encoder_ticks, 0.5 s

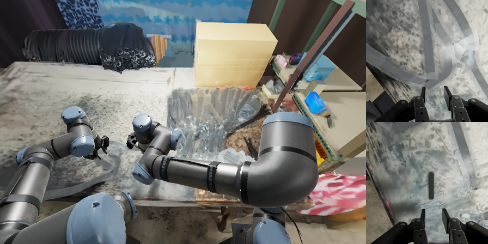R joints -20 -107 -100 -63 90 0, 322 139 133, 0 0 -100, 94 -35 0, 33. L joints -58 -69 -134 -68 90 -27, 332 402 149, 0 0 -100, 86 -52 1, 36. Camera -82 -30 926, 65 2 -76, 5 -100 2
1820,835,905,1330,3074,2045,33,1391,1267,528,1277,3071,1742,36

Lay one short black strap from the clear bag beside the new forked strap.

1820,834,904,1332,3074,2045,32,1391,1267,528,1277,3071,1742,36
